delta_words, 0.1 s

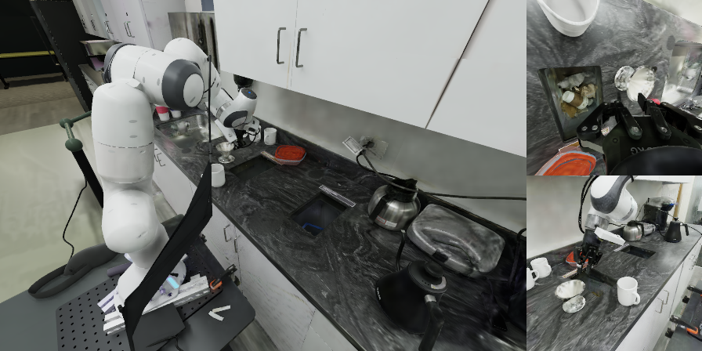R -157 538 989, -31 88 37, -57 -48 66, 40. Camera 661, 0 60 80, 100 -1 0

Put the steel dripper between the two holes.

R left 3 up 5 ccw 1 tipleft 1 close 1
